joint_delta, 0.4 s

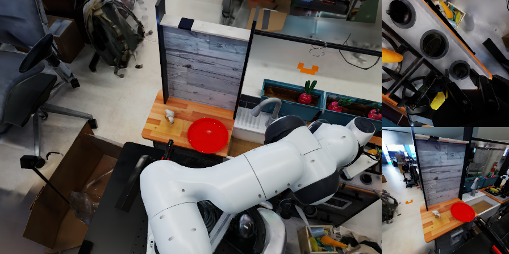R joints -52 75 11 -71 -19 145 -80, 514 -479 30, 1 0 -100, -73 69 -1, 50. Camera -185 -96 1265, 50 15 -85, 29 -96 0

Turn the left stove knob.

R502501499499500496501499
